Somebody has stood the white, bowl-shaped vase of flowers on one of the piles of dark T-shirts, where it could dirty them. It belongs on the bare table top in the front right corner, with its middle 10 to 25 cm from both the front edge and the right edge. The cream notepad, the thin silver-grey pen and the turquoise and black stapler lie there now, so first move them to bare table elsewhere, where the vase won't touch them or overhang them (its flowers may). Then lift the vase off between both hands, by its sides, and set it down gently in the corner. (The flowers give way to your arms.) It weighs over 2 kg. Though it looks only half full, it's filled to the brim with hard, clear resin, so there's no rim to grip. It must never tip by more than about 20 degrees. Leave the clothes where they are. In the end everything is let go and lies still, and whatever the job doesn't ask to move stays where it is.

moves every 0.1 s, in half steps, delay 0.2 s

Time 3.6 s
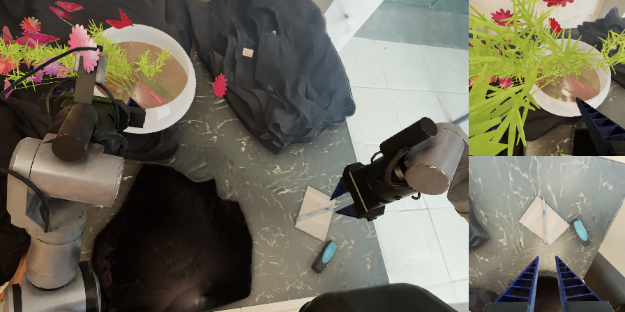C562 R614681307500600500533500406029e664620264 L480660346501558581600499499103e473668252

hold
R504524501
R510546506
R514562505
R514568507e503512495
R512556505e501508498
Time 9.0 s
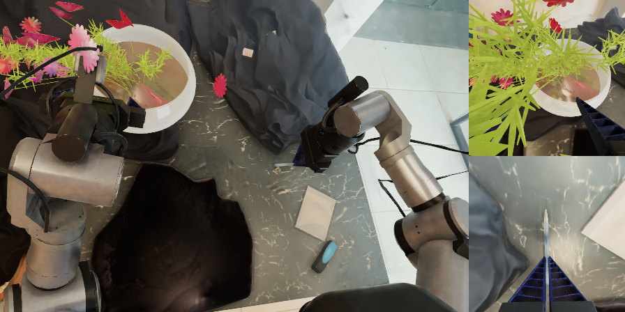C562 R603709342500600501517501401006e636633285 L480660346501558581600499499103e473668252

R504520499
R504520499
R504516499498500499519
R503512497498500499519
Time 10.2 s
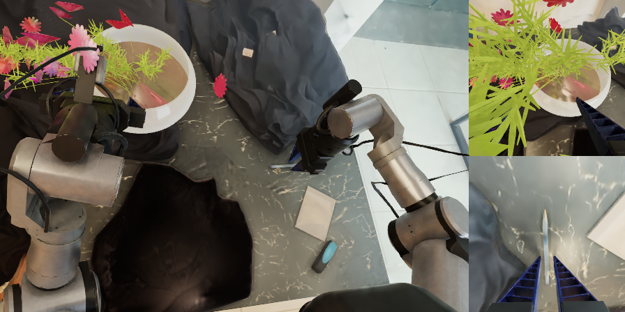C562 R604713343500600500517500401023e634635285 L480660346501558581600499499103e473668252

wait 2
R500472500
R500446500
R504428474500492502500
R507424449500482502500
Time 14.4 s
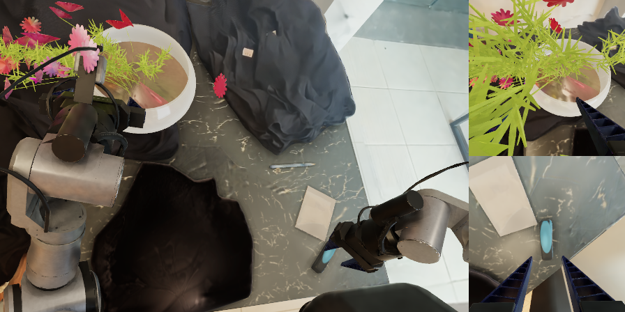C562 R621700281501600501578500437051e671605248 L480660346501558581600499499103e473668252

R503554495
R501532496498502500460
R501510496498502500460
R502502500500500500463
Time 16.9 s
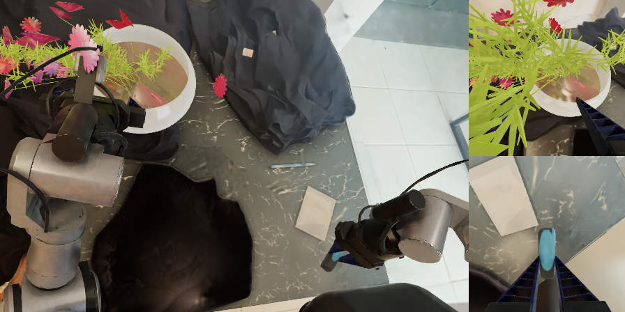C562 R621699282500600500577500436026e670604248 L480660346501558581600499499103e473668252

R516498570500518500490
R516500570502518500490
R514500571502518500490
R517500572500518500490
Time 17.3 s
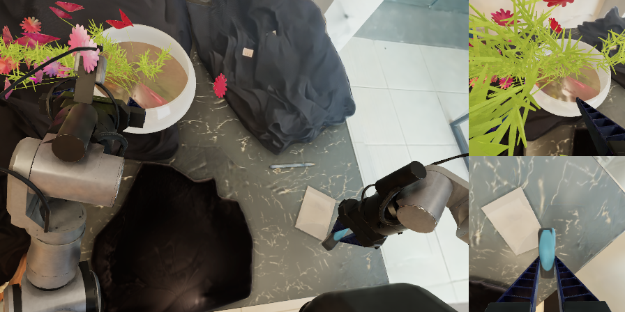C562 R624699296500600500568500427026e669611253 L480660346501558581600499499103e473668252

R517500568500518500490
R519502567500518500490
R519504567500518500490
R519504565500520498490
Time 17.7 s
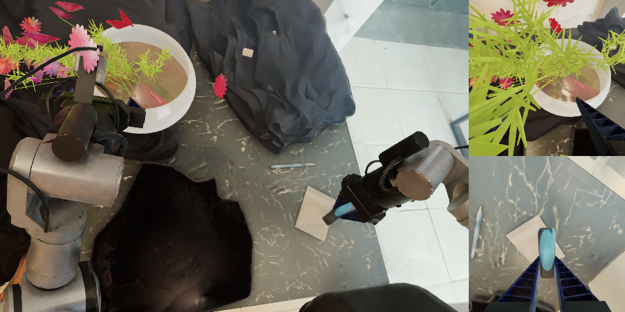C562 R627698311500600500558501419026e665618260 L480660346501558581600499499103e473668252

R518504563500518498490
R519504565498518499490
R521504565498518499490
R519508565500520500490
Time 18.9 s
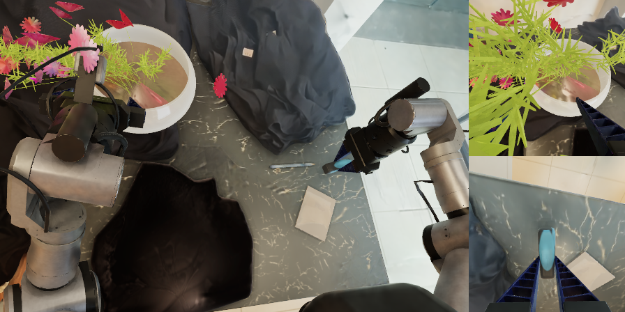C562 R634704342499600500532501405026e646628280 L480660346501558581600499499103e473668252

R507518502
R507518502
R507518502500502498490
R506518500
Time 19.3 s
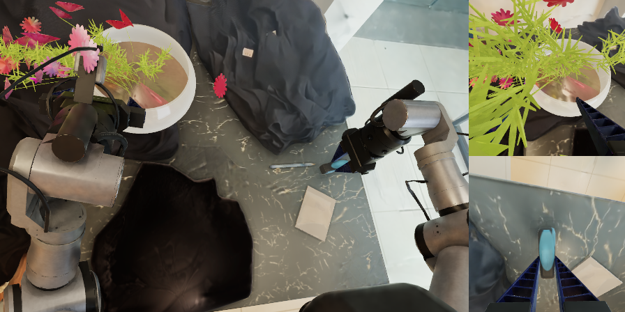C562 R634707343499600500532500405026e644629281 L480660346501558581600499499103e473668252

R508514500
R507512496499500496522
R505508497499500496522
R505506497500500498517
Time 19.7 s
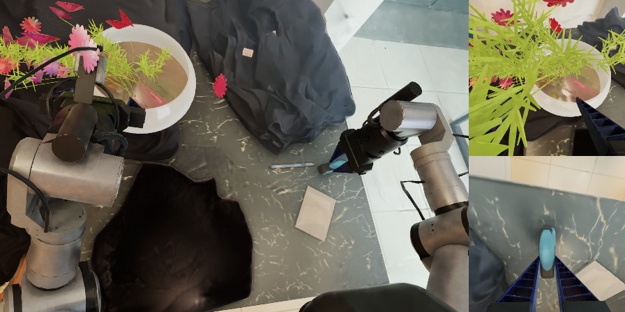C562 R634709344499600501530501405029e643630282 L480660346501558581600499499103e473668252

R507506496
R507504496
R506504499
R504504499
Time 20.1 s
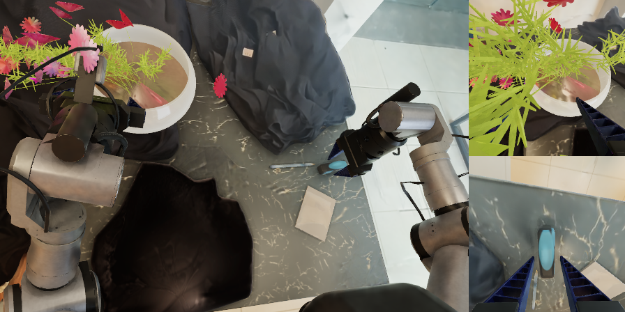C562 R634710344500600501530501405045e643631282 L480660346501558581600499499103e473668252

hold
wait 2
R500472498500498500500
R499442496
R488438478500482500510
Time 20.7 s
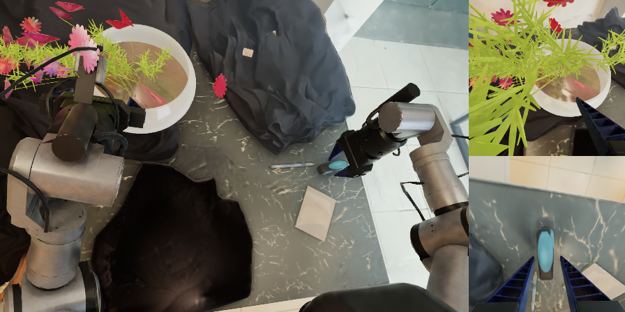C562 R635709343501600500531500405045e644629281 L480660346501558581600499499103e473668252

R473448459500466502510
R470472448500462502515
R472490447500462502511
R472498447500460502515
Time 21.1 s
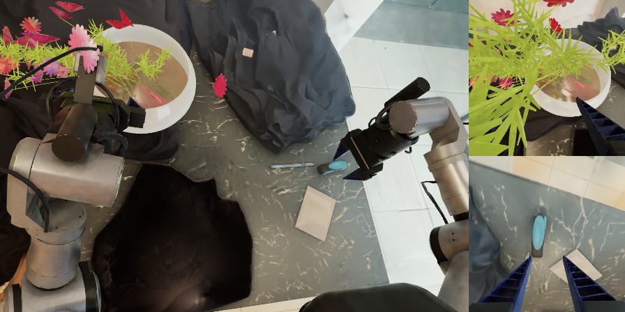C562 R632698336501600500549499413059e651625277 L480660346501558581600499499103e473668252

R471498450500462502511
R472498449500462500515
R472496449500462502511
R482496472500478502506
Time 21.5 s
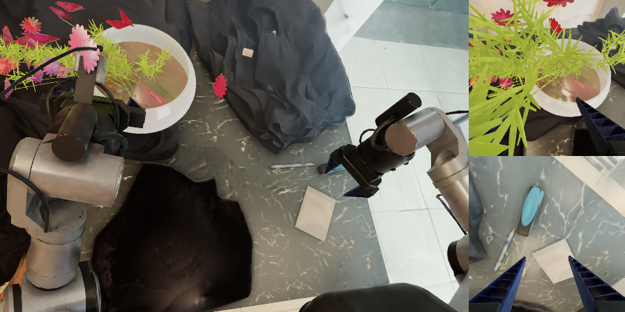C562 R626699324501600499572499430079e657624271 L480660346501558581600499499103e473668252

R485496475502482501511
R482496470502476501510
R482496470500478500505
R488496485500488500500
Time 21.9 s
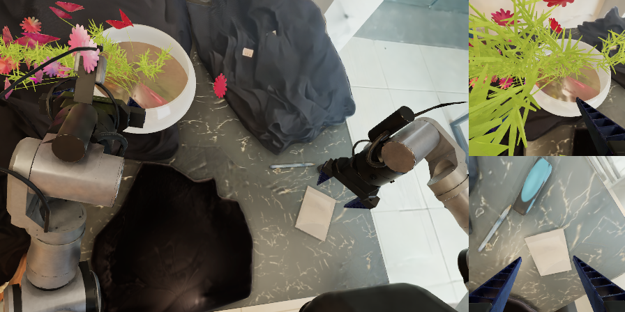C562 R623699317501600500583499445093e660623268 L480660346501558581600499499103e473668252

R493496487500490502510
R494498483500488502510
R490498486500488500506
R491496488500490500500e503486497
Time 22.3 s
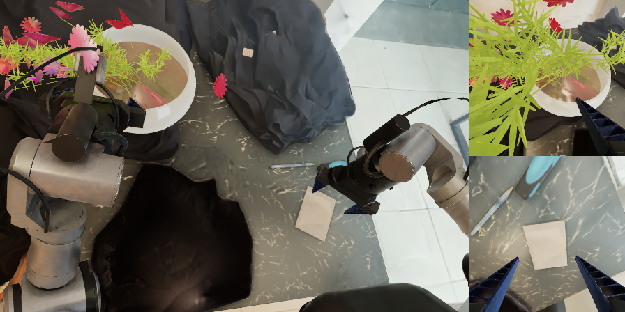C562 R621699313501600500588499453102e661622267 L480660346501558581600499499103e473668252

R493496489500492502500e505486495
R497498486500492500500
R494500485500490500500
R496500491500492500500
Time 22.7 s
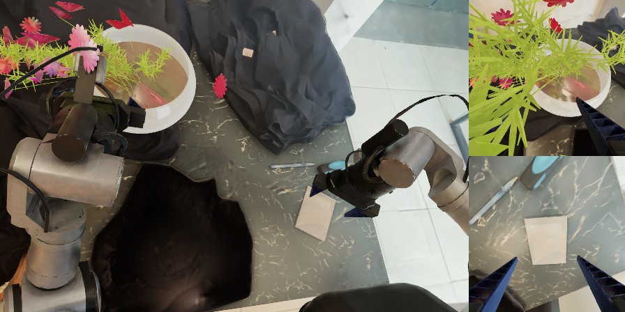C562 R620698311500600500591500459102e662620266 L480660346501558581600499499103e473668252

R497500497
hold
hold
hold
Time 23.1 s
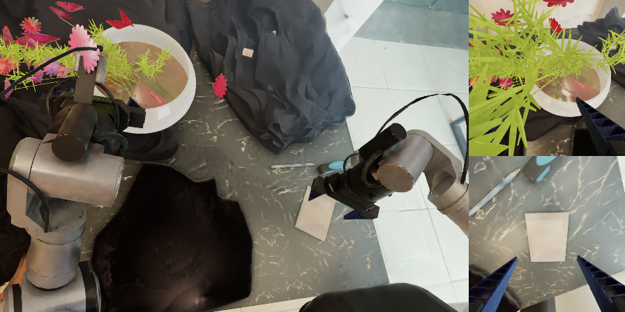C562 R619698310500600500592500462102e662621266 L480660346501558581600499499103e473668252

hold
R502524500
R502548500
R503564495
R503568497
R503542497
R503520495
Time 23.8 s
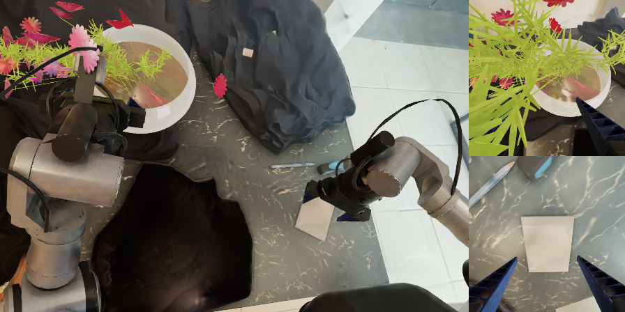C562 R619710310500600501593500462102e661625266 L480660346501558581600499499103e473668252

R500516500
R501512498500502500473
R501504498500502500473
R502502500500500500485
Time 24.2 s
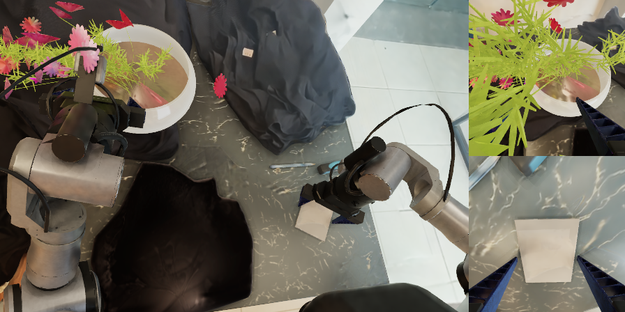C562 R619713310500600500592500462091e661627266 L480660346501558581600499499103e473668252

R502502500500500500488
R502502500500500500488
R502502500500500500488
R502484500
R502468500
R497442503
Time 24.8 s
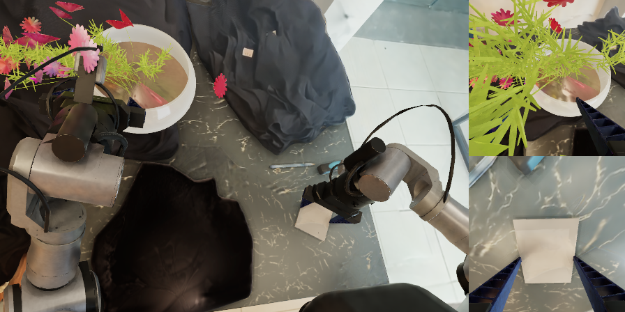C562 R620713309500600500592500461089e661626266 L480660346501558581600499499103e473668252

R496424507
R496450509
R496482507
R496496501
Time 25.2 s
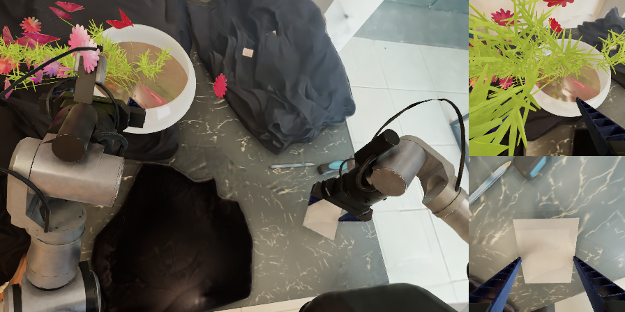C562 R620702310501600500592500462089e662622265 L480660346501558581600499499103e473668252

R496496501
R497496503
hold
hold
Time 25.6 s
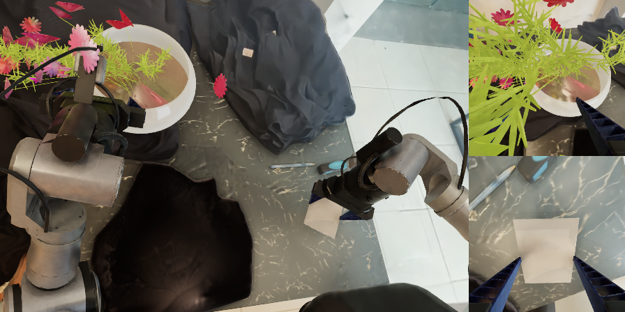C562 R620702310500600500592500462089e662622266 L480660346501558581600499499103e473668252

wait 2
R476500512
R454500522
R443500529
R443504529
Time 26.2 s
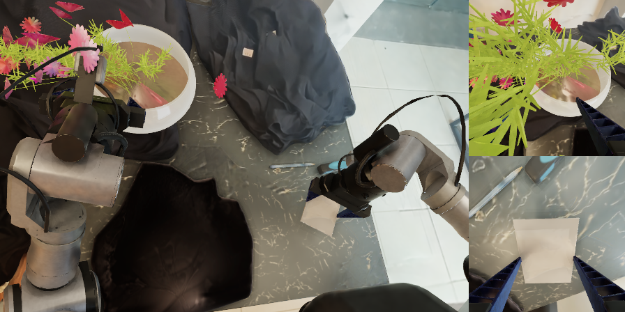C562 R614701312499600501592501461089e659623269 L480660346501558581600499499103e473668252

R445504529
R447504528
R446504530
R445502529
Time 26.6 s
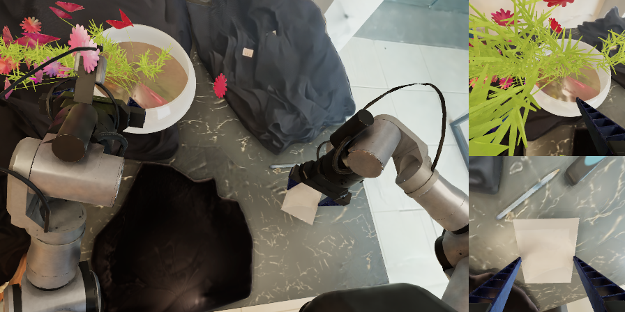C562 R602701319499600501592501462089e649627278 L480660346501558581600499499103e473668252

R447502528
R446504530
R447504528e442490531
R447504528e439486528
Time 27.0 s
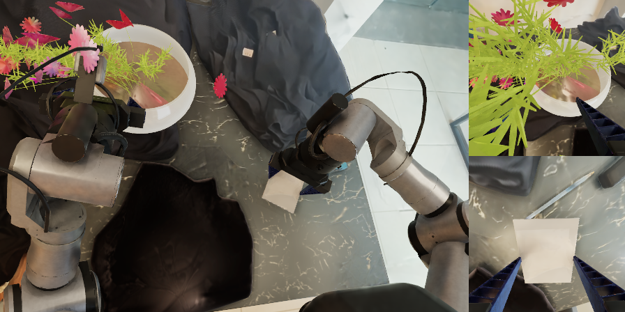C562 R589701325499600501592501462089e637629285 L480660346501558581600499499103e473668252

R446504532
R446504530
R448508532
R450512529
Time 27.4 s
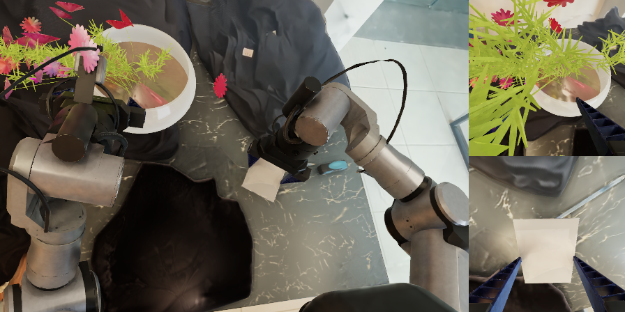C562 R576701331499600500592501462089e623628290 L480660346501558581600499499103e473668252

R456514528
R476510519
R492522510
R500532506
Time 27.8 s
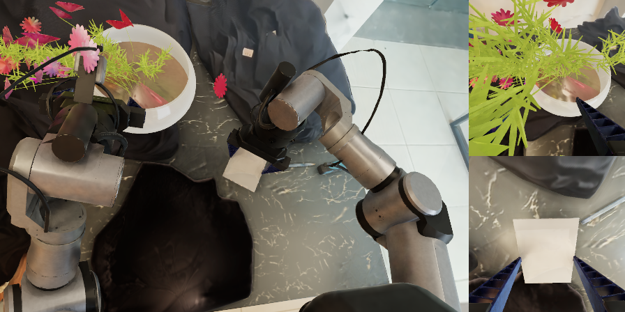C562 R566702336499600500592501462089e611629292 L480660346501558581600499499103e473668252

R499534502
R501530504
R501524504
R505520503
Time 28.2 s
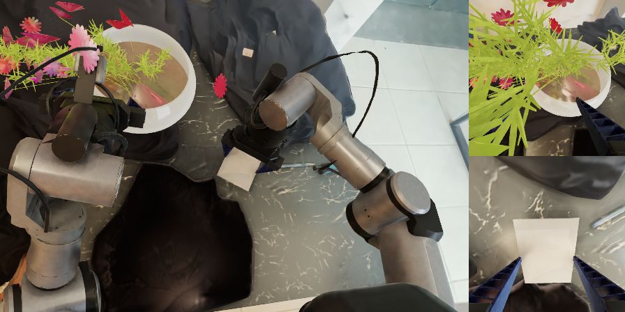C562 R564707337499600500592501462089e607630292 L480660346501558581600499499103e473668252

R502520501
R502520501
R502520501
R507514502
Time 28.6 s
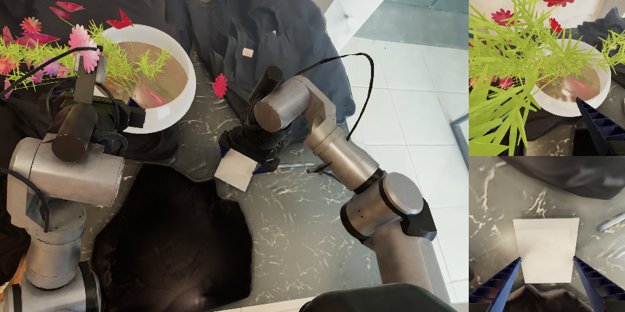C562 R563711338499600500592501461089e605631292 L480660346501558581600499499103e473668252

R506510500500498498515
R506508500500498498515
R504506499500500498510
R504504501
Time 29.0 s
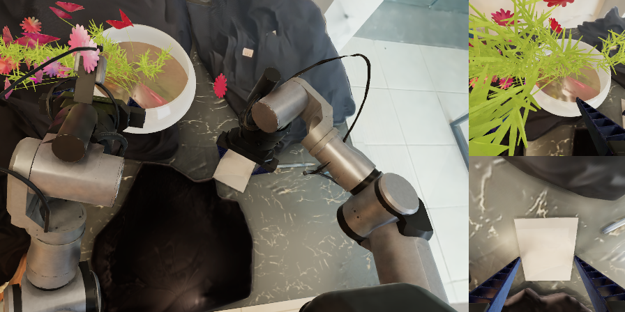C562 R563712338499600500592501462101e604632292 L480660346501558581600499499103e473668252

R506504500
R506504500
R504504499
R504504499
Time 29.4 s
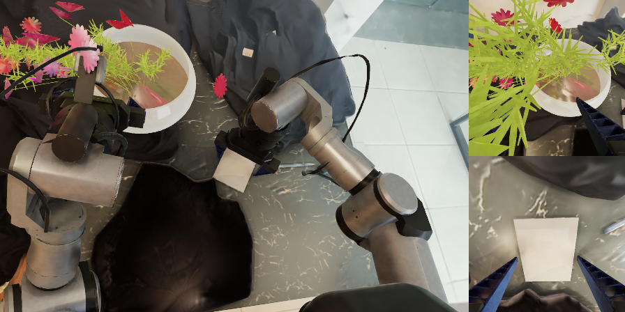C562 R563712338499600500592501462102e603632292 L480660346501558581600499499103e473668252

hold
hold
hold
hold
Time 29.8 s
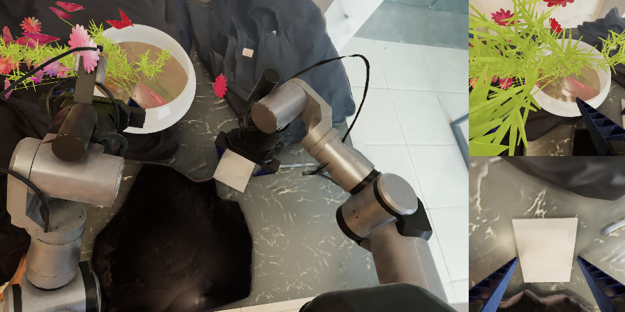C562 R564713338500600500592500462102e603632292 L480660346501558581600499499103e472667252

Le471492493
Le445480487
L498502499e438474483
Le436468484
Le429460481
L500506498e424450478
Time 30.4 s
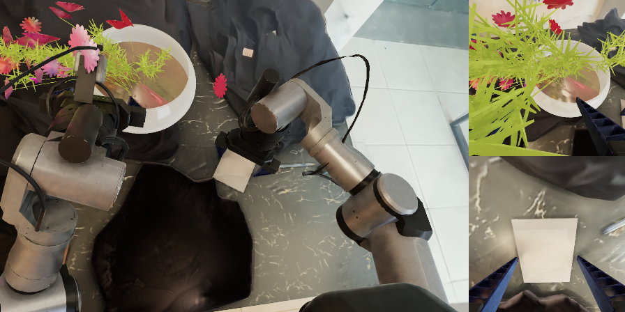C562 R564713338500600500592500462102e604632292 L480659347501558582600500499103e463663250

L499508496e424444478
L499510494e426438478
L499510496e430430479
L499506496e435424480
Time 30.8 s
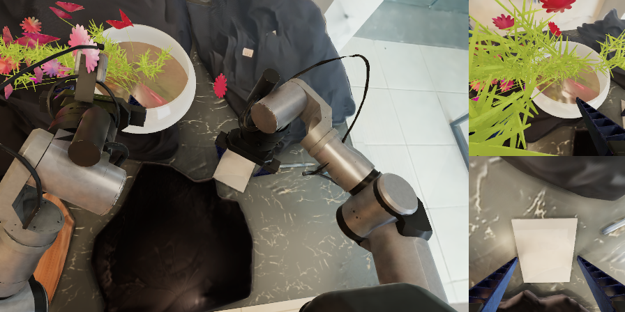C562 R564713338500600500592500462102e604632292 L480659347501557582600500499103e453656247

L497506495e439420479
L495508495e443416480
L495510495e449412480
L493508496e456408480
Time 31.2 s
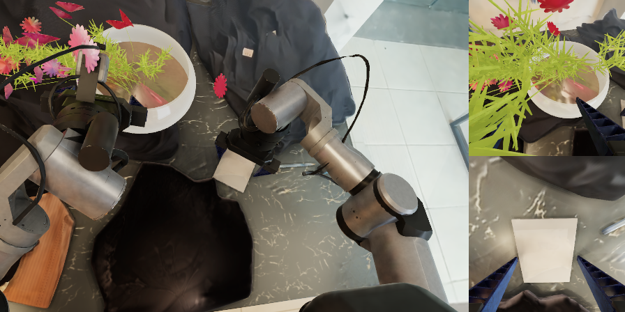C562 R564713338500600500592500462102e604632292 L481659347502557582600500498103e444645245

L490508494e463404483
L488508495e469406483
L488508495
L486506495
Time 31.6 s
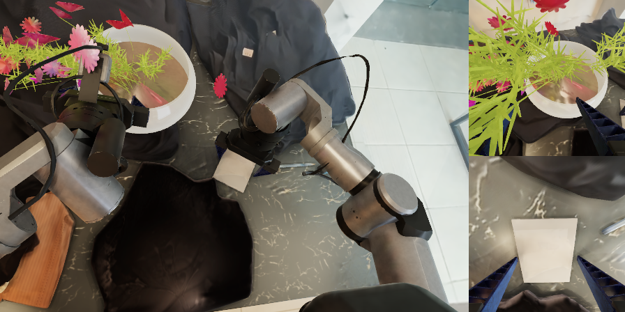C562 R564713338500600500592500462102e604632292 L481659347502558582600501497103e439633243

L489504497
L493502498
L496502499
hold
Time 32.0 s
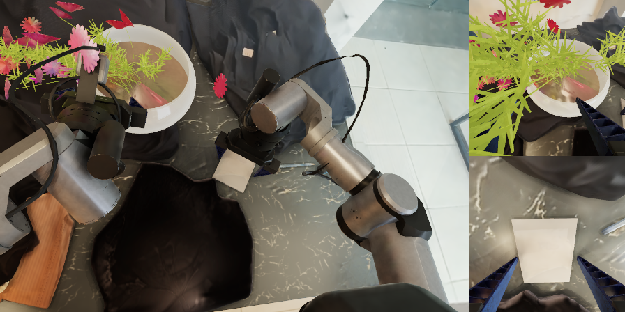C562 R564713338500600500592500462102e604632292 L480660346501558581600500498103e437628242

hold
hold
hold
hold
